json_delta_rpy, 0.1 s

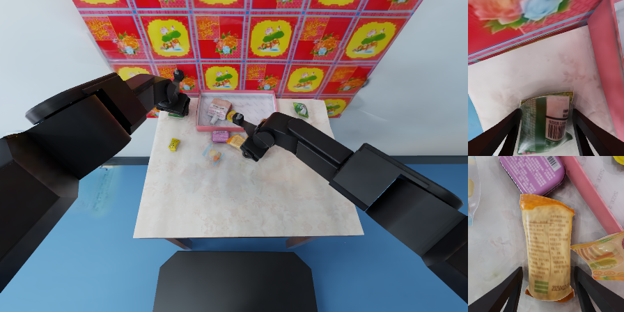R 580 -39 16, 20 28 -94, 82 -57 1, 57. L 742 219 14, 32 -10 -94, -29 -96 0, 58. Base. Camera 221 23 600, 49 -1 -87, 1 -100 2

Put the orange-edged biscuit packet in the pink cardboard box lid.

{"right": {"position": {"x": 0.0, "y": 0.4, "z": 0.1}, "grip": 0.49}, "left": {"position": {"x": 0.1, "y": 0.6, "z": 0.1}, "rotation": {"roll": 0.1, "pitch": 0.0, "yaw": 0.2}, "grip": 0.63}}
